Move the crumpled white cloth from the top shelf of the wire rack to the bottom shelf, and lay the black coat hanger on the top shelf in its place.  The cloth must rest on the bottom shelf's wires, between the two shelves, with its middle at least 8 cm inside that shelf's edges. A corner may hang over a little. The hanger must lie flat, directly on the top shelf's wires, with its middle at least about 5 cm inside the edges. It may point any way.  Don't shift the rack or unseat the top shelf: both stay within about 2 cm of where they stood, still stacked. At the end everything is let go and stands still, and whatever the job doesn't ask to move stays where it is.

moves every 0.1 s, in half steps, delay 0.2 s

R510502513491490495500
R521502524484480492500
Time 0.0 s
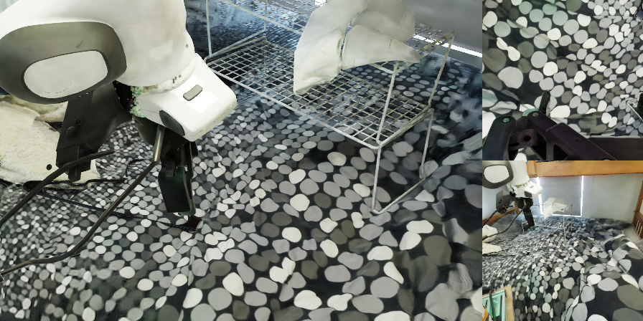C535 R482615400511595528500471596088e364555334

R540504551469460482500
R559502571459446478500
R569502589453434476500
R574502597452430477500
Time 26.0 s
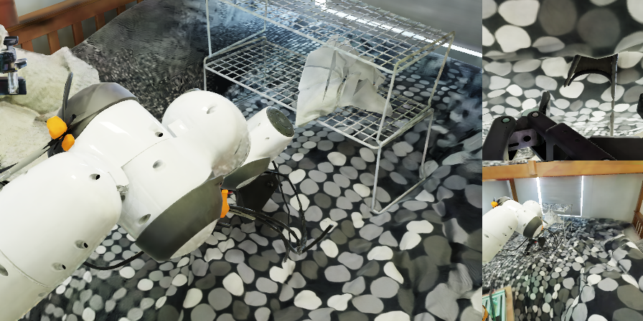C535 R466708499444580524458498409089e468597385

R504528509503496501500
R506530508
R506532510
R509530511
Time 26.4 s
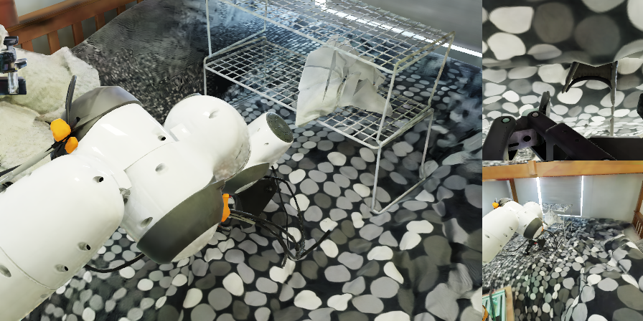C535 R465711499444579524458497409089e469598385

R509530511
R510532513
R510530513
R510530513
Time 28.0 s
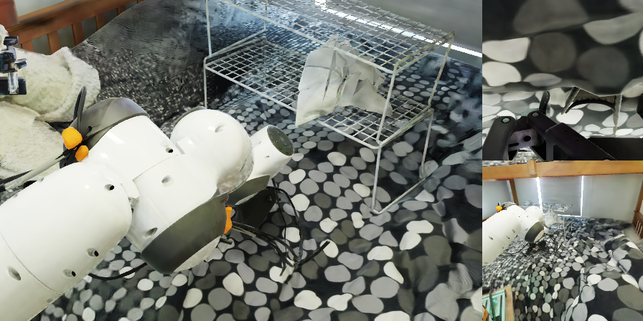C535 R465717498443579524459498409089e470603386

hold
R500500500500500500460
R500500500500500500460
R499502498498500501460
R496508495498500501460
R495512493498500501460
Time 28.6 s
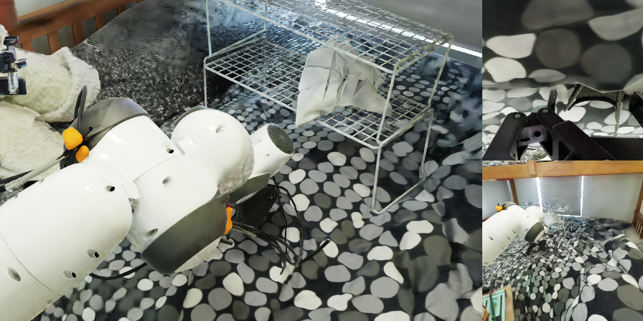C535 R466715499444579525458499409067e470602386

R494514492498498501460
R494516492498498501460
R494516492498498501460
R494514492498498501460
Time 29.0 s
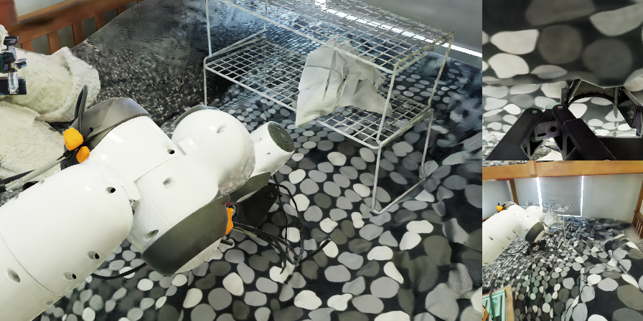C535 R466715499444579525458499409055e470602386

R494514492
R494514492
R494514492
R494514492
R493500492
R493486494
R493456494
R493426494
R497392493e482428482
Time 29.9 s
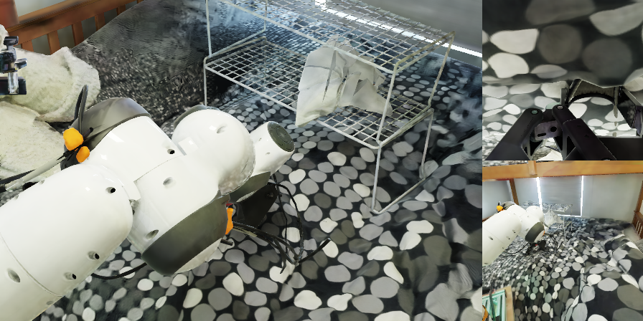C535 R465715499444579525458499409055e470601385

R501370491e477412475
R502392488
R497422488
R495456487
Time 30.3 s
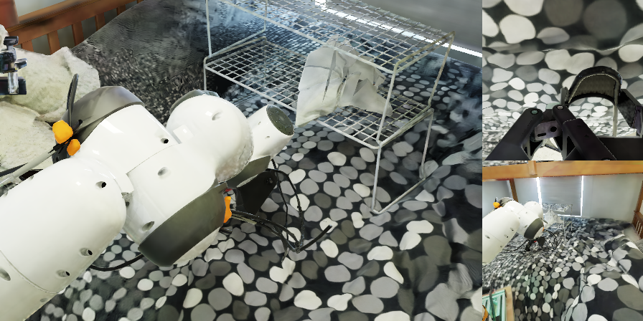C535 R466702500444579525459499409055e469596384

R493476488
R494480492499500507490
R496478495
R499478498
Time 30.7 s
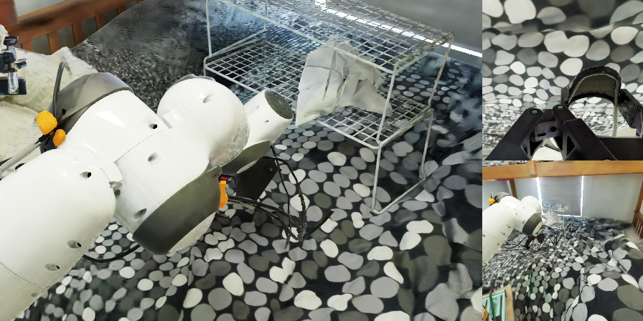C535 R465699499444580524459498409055e468592382

R502482499
R502488499
R500494500
hold
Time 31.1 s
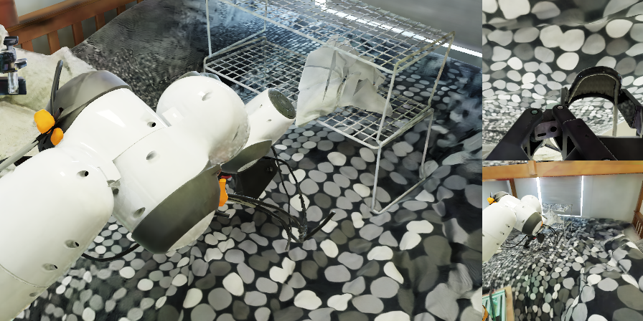C535 R465697499443579524458497409055e468591382

R500504500
R500506500
R501506502
R501506502
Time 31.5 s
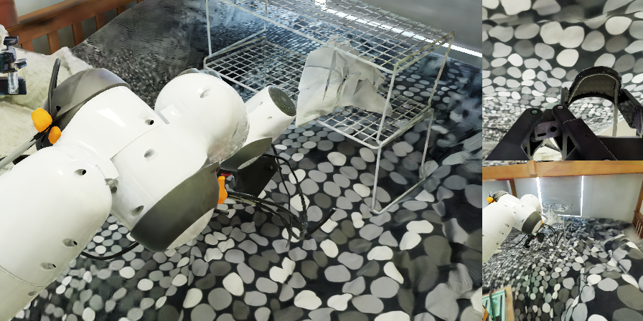C535 R465696499443579524459497409055e467591382

R501506502
R501504502
R501504502
R499504503
R499504503
R499502503
R499502503
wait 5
R509478496504508498490
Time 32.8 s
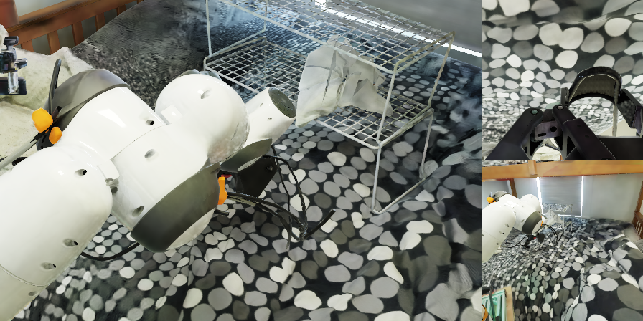C535 R465697498443579523459497409055e468590382

R520458490506514500490
R538416476510528498490
R548380459512536497490
R554356441514542497490
R552350427511546495490
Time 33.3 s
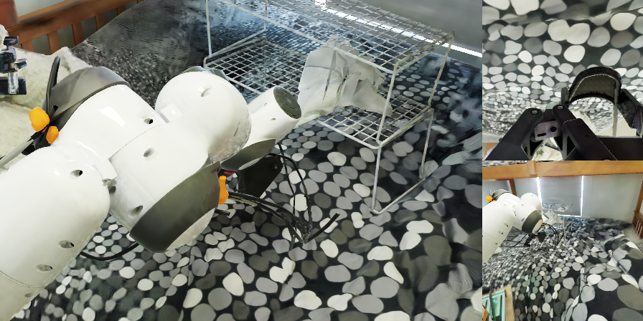C535 R469689500444576534450501414055e467585377

R546356423508546493490
R542368422505546491490
R537380433503548492490
R539388441501550493490
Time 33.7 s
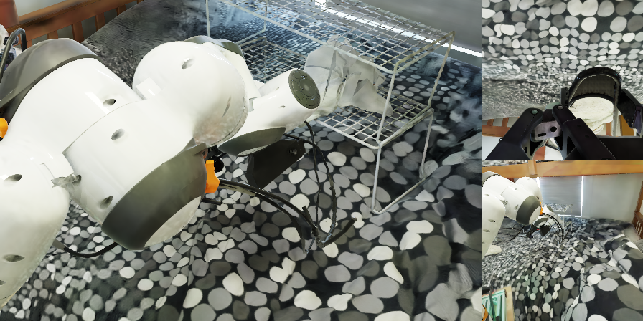C535 R480665494453571552431507428055e463571363

R539398452498552494490
R542404459495554493490
R542412470491556495490
R541418479490556496490
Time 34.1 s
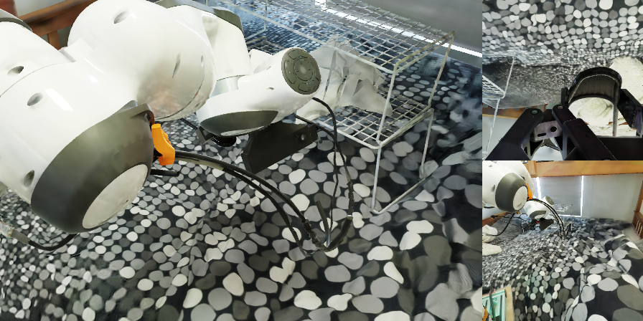C535 R487646490466567566416510447055e452559355

R543426489488558498490
R544432497487560499490
R547442509487560501490
R547448520489560500490
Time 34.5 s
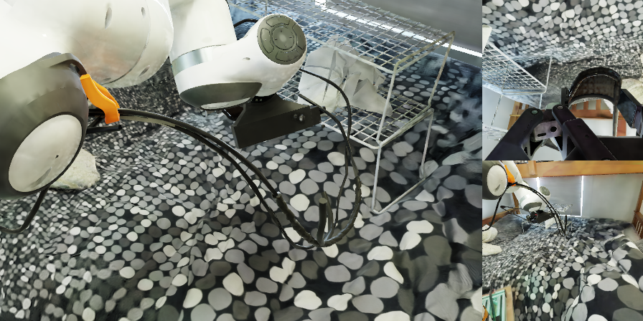C535 R494633491484568571405509470055e440552355

R551458535489560500490
R555464549492558501490
R556474563494558502490
R558482578496558502490
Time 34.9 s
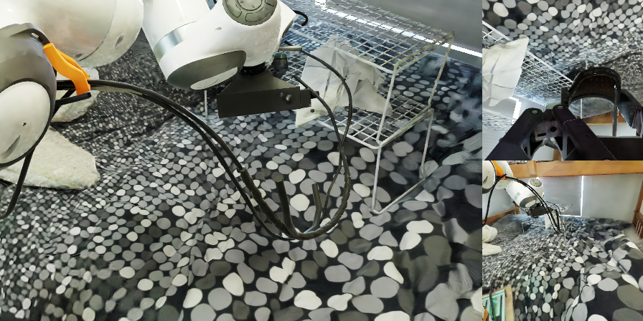C535 R501626495504572569400508498055e435551359

R559496592499556503490
R560508605502556504490
R562514609502552504490
R564518610502548504490
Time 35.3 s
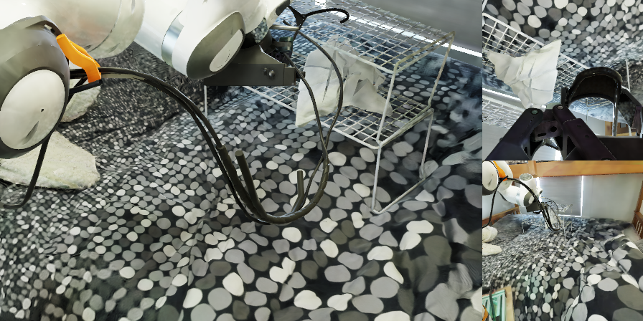C535 R508623505523575562404509526055e437554367

R568518604498542505490
R572518596495536504490
R577514587495530504490
R579514582495524504490
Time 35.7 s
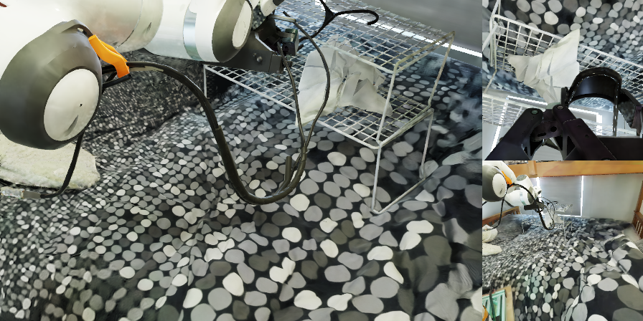C535 R515624518534576555411507545055e440563380

R579516576493520505490
R577518572493518505490
R565522558493514505490
R551528546495510504490
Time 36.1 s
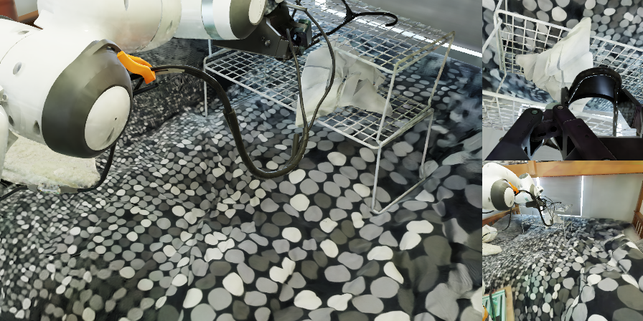C535 R523625528536579549415506552055e444574390

R541534533494508507490
R536534524494506507490
R530526516495504504524
R524520512499504503524
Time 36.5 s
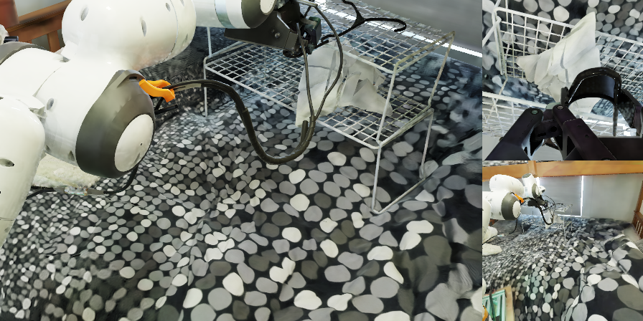C535 R527628532534582545416505555055e447585398

R520516507501502502524
R518514501499502503517
R516514498498502501508
R514514497
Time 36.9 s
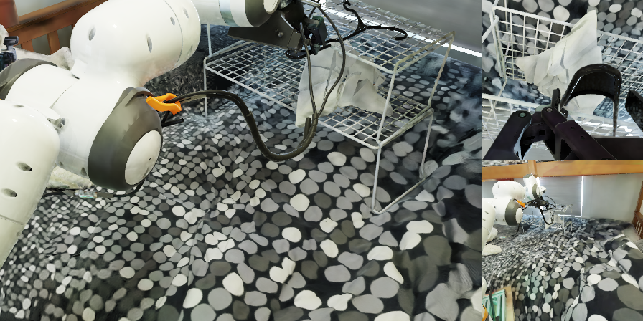C535 R529628534534582545417505555079e448591401

R512514497
R509512496
R507506497
R505500496
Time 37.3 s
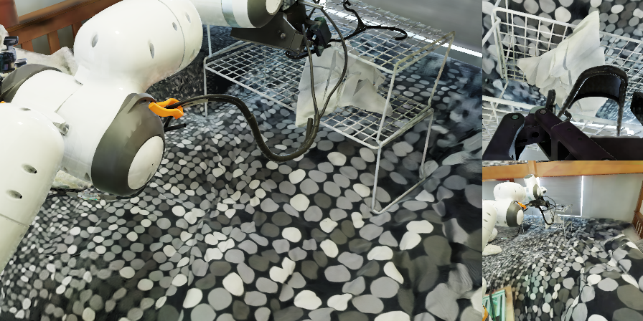C535 R530630534534583544417505556079e449593402

R503498497
R501498497
R494498485
R487496473
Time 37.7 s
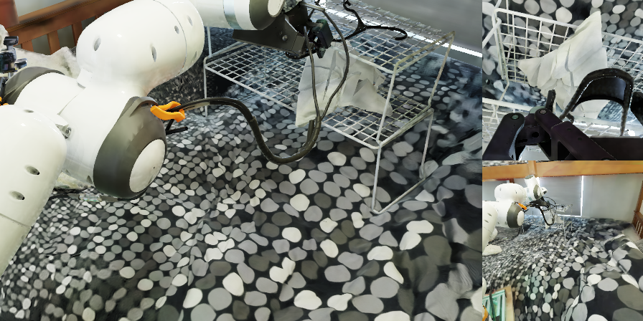C535 R531630534534583544417505556079e449594402

R474494446
R462490423
R451488401498502501507
R444490385499504503507
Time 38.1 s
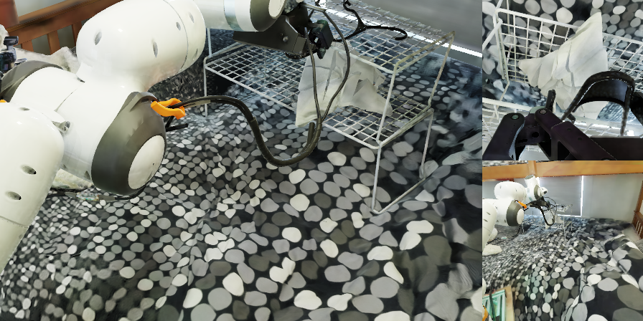C535 R530630532534582545416505555079e449588398

R438494374499504503508
R435498369499506503500
R445504393499506503500
R456508419500506504500
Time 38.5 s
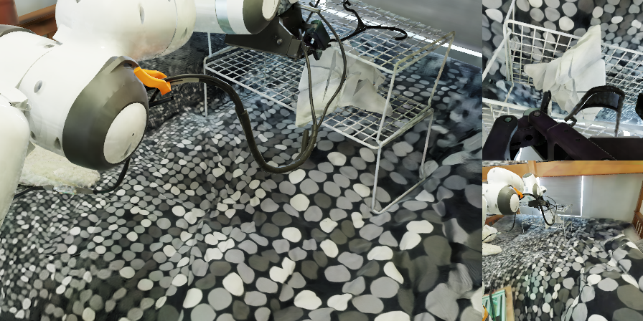C535 R525627521534582545416506553089e446573389

R468508444502506504500
R479510463504506505500
R484508472506506504500
R488506477506506504500
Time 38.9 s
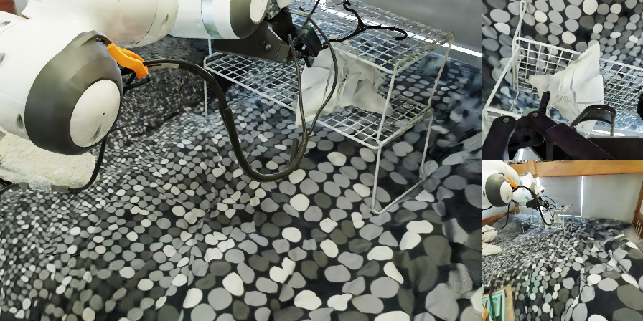C535 R521627514534584543416508553089e442565382

R488510477503506503500
R487518479
R488524486
R493524492
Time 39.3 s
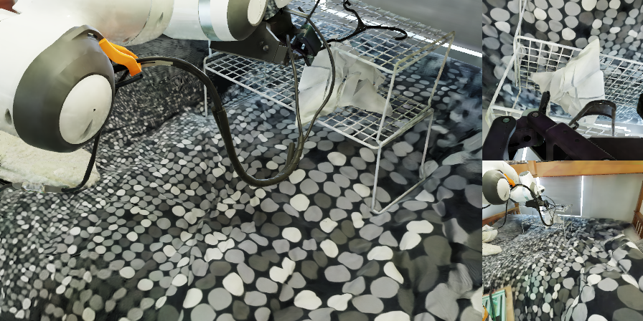C535 R521625512535582545417505556089e441563380

R498516496
R504508500
R505500502
R504498505
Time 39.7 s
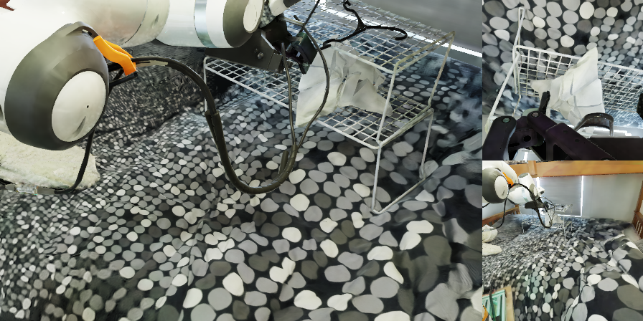C535 R520628511534583544417504556089e440562379

R500496506
R500496506
R500498506
R500498506
R502498506
R504498505
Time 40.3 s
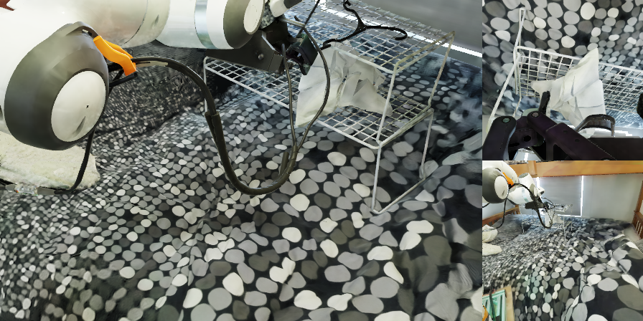C535 R520628511534583544417505556089e440562379

R503498503
hold
R501504502
R501504502
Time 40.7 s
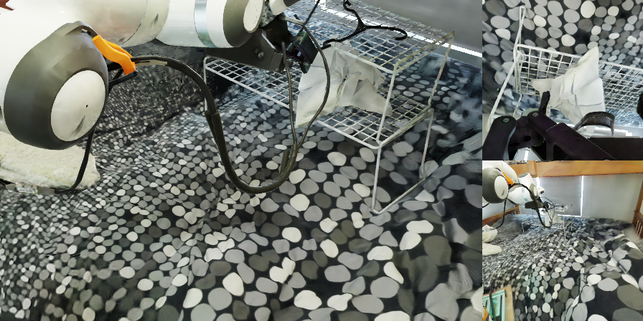C535 R520627511535583544417505556089e440562379

R501504502
R501504502
R501504502
R501504502
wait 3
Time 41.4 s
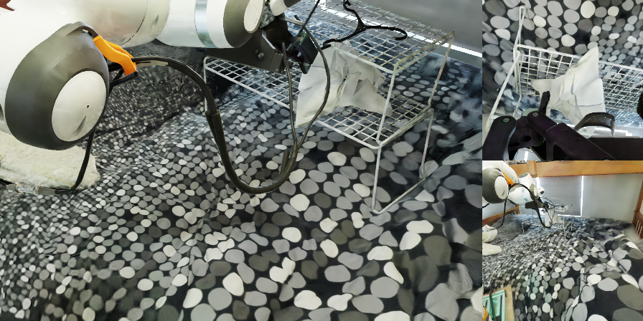C535 R520628511535583544417505556089e440562380

hold
hold
hold
hold
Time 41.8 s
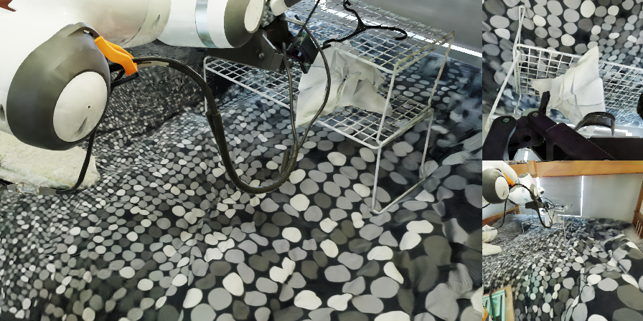C535 R520628511535583544417505556089e440562380

done
